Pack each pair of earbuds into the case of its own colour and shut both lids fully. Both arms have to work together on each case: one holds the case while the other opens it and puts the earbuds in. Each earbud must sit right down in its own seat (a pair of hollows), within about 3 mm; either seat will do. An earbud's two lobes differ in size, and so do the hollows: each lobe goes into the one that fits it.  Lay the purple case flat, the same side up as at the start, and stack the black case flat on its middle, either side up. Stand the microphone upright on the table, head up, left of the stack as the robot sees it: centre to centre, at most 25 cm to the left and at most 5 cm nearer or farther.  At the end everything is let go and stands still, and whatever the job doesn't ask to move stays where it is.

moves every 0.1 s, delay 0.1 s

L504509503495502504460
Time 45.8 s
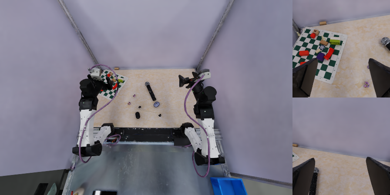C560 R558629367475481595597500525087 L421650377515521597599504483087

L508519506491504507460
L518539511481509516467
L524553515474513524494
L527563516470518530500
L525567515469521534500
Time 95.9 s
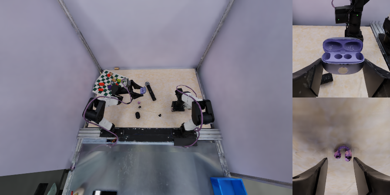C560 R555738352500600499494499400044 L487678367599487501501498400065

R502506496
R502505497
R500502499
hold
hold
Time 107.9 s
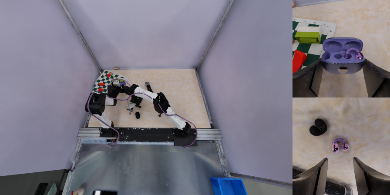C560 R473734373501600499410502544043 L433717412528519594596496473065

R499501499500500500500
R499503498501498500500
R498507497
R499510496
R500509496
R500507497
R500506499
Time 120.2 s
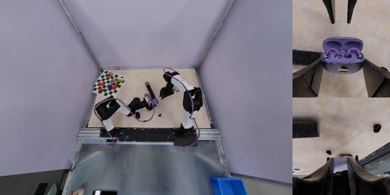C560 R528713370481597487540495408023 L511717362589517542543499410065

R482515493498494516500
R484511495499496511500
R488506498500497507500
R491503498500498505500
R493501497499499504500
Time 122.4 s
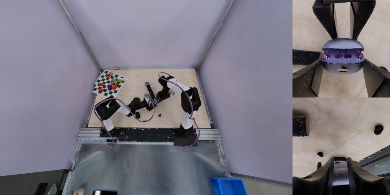C560 R519719364486598487548496413023 L511717362589518542543499410065

R500479503514505483500
R503482504511505488500
R502483503509504492500
R500483503507503495500
R499483502506503497500
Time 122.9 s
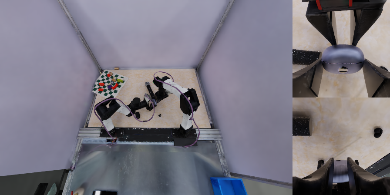C560 R518717364503600497547496412023 L511717362589518542543499410065

R499483502505502499500
R499484502504502500500
R498484502504501501500
R498484502504501501500
R499485502504501501500
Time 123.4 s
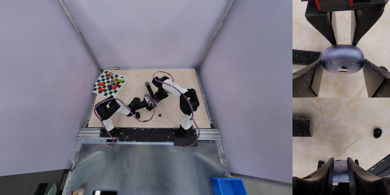C560 R518716364506600498545496411023 L511717362589518542543499410065

R499488502503501501500
R499492501
R499497501
hold
R501503500
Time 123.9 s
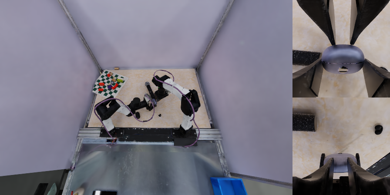C560 R518712364505600502545499410023 L511717362589517542543499410065

R501503500
R501503500
R501503500
R500503500
R501503500
R500503500
R500503500
R504499502
R507495503
R512485506500496500500
R516474508501493501500
R521476512503480502500 L500494500
R524483512505468502500 L500487501
R525494510508456501500 L497480503498499504490
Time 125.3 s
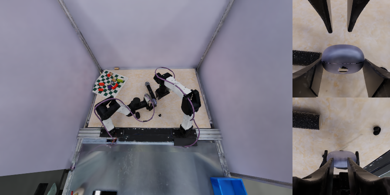C560 R522708367503600503555501416023 L512716362589517542543499410065

R524499512511448502500 L493477505496498508490
R524504514513443501500 L486489508492496515490
R523507518515441500500 L479506510489495522490
R522508521517440498500 L472525512485494528490
R521508522519440497500 L467537512482494532490
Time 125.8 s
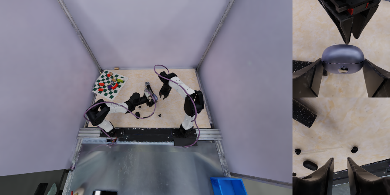C560 R529710368497600509590507457023 L512701366588519544545500411065

R521506524521441495500 L464537510481495534490
R521505526522442494500 L463533509481495534490
R518502525521452495500 L461529507481496534490
R514501524518461495500 L459530506480497535490
R509498520514475497500 L456535505477498536490
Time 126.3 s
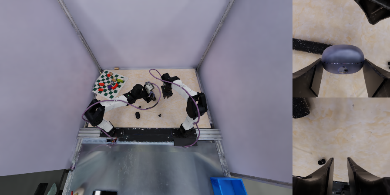C560 R537714372491597521598504520023 L505702374574548546552502414065

R505496518511485499500 L454541504474498538490
R503495514508492500500 L452542501472499538490
R503495511507496501500 L450539498471500538490
R503495510506498501500 L449535495470501537490
R503495509506499501500 L448533493470502536490
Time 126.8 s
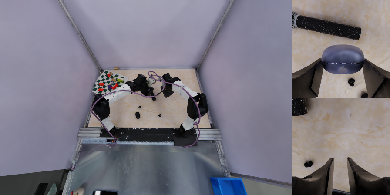C560 R538714374489596526593500538023 L495704384550579535554504416065

R502495508505500501500 L453540488472502531490
R501497506503500501500 L457547483475502526490
R500500503 L464557477479502520490
L472560478484502515490
L479562482488502510490
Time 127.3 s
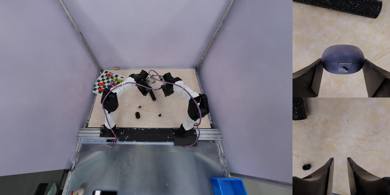C560 R538713376488595530593500538023 L488713386531593521553501415065

R500502499 L482567485490501508490
L486564489492501506490
L488559492493501505490
L488548493494501504490
L488540493495501504490
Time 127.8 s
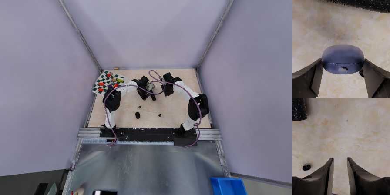C560 R538713377488594530593500538023 L485730383527595516553499415065

L487534491494501504490
L487530489493501505490
L486526488493500505490
L484525486492500506490
L483523484492500506490
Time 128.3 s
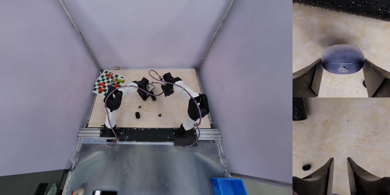C560 R538713377488594530593500538023 L487735385529594519552501415065

L483522484491500506490
L483521484491500506490
L483520484491500507490
L484519484491501506490
L487515486493501505490
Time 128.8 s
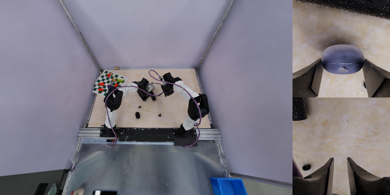C560 R538713377488595530593500538023 L485737385527595517553500415065

L491508489495501503490
L497501494497501501490
L497501494
L497501494
L497501495
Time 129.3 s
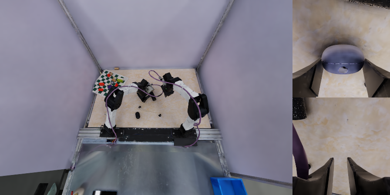C560 R539713376488595529593500538023 L483740383525596514552498415065

L498501496
L498501496
L498501497
L498500497
L499500497
L499500497
L499500497
L499500497
L499500498
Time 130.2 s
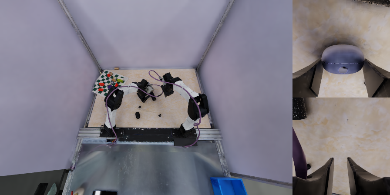C560 R539713376488595529593500538023 L483740382525596512552498414065

hold
hold
L500501499500499500519
L500500499500499500519
L500500500500499500518
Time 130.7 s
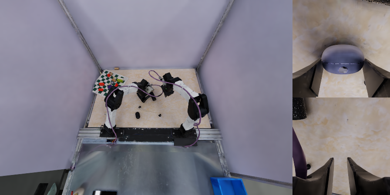C560 R539713376488595529593500538023 L482740381524597511552497414073

L505499506503499498500
L500500500500500500500
L500500500
hold
hold
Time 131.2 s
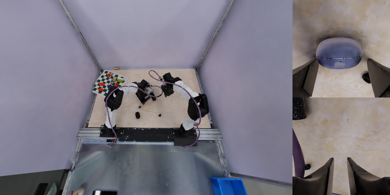C560 R539713376488595529593500538023 L480740379521597508551496414082

L503500503
L503500504
L504500504
L504500504
L503496504501500499505
L502492504501500499505
L501479505
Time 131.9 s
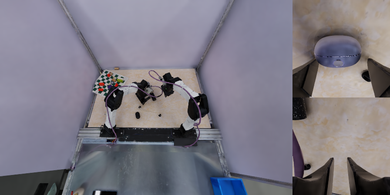C560 R539713376488595530593500538023 L480740378521598506551495414084

L500465507
L501458509503500498500
L505453515505500497500
L506460515507500496500
L507467514507500495500
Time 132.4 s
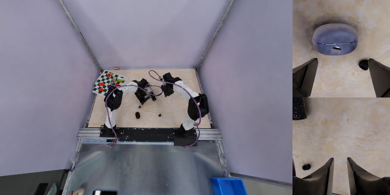C560 R539713376488595530593500538023 L478735376517599501552492415086

L507474513507500495500
L507476514507500495500
L508477515508500495500
L509477516508500495500
L509478516508500495500
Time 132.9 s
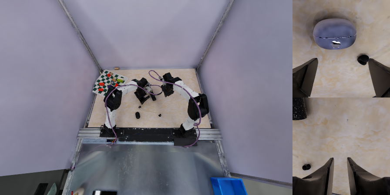C560 R539713376488595530593500538023 L478733376517599501552492415086

L507483513507500496500
L503492507504500498500
L501501503
L500505502
L500505502
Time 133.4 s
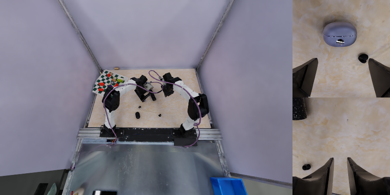C560 R539713376488595530593500538023 L480727379521597507552495415086

L500505502
L500505501
L499505500
L499505500
L499505499
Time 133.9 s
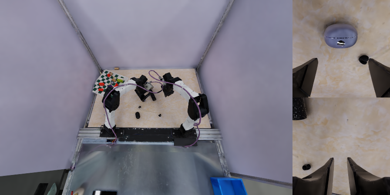C560 R538713376488595530593500538023 L480727380522597508552496415086

L498505499
L498505499
L495503490499502501500
L492500481499504500500
L483497458500508500500
L478486440503511498500
L477476427506515495500
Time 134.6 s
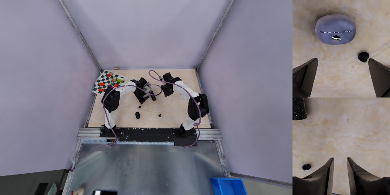C560 R538713376488595530593500538023 L475731373518598504550494414086

L480474425508517492500
L482486431508517492500
L481500435505515494500
L488509453503511496500
L496511470502508496500
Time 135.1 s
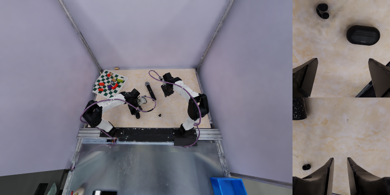C560 R538713376488595530593500538023 L463726346524597507534498406086

L503507487501505496500
L505503495501503497500
L505499497501503497500
L504498496500503497500
L503499495500502498500
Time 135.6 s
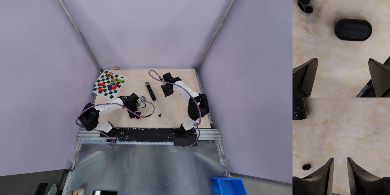C560 R538713376488595530593500538023 L462729341525597507531499405086

L503499494500502498500
L503499495
L502498496
L502499497
L501500498
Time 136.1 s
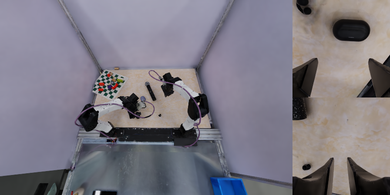C560 R538713376488595530593500538023 L462728341527596507529499404086

hold
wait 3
L506504500500501500500
L512509499500502500500
L519515499500503500500
L520521499
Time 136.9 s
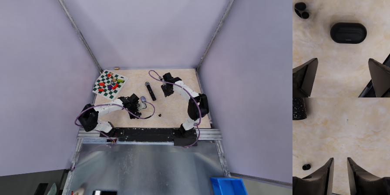C560 R538713376488595530593500538023 L465729340528596507526499404086

L518522500499501501500
L514517501
L509515503
L505515503
L502516502
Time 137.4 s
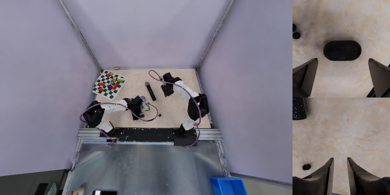C560 R538713376488595530593500538023 L471734339529596505522499402086

L501516501
L501513501
L501513502
L500513502
L499512501
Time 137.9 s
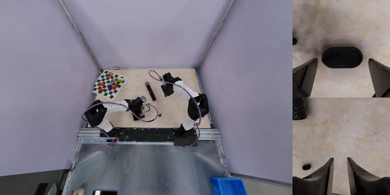C560 R538713376488595530593500538023 L471738339529595505522499403086

L499509501
L499507501
L499505501
L498506501
L498506500
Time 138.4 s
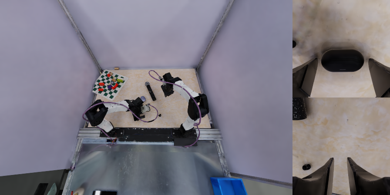C560 R538713376488595530593500538023 L472739339530595506523499403086

L498505500
L498503501
L498502501
L498502501
L498502500
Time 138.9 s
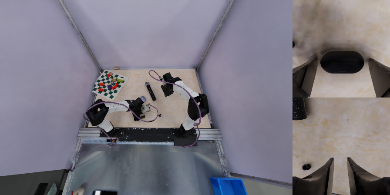C560 R538713376488595530593500538023 L472740339529596506524499403086

L498502500
L499502500
hold
L499501500
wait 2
L499502500
L499502500500501501460
L499501500500501500460
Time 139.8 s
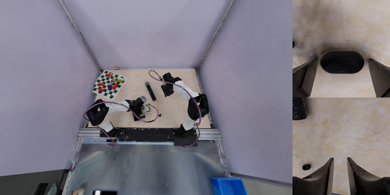C560 R538713376488595530593500538023 L472740339528596507524500403077

L498501498499501500460
L498501498499501500460
L498501498499501500460
L498501498499501500460
R493492499499501503524 L499491499
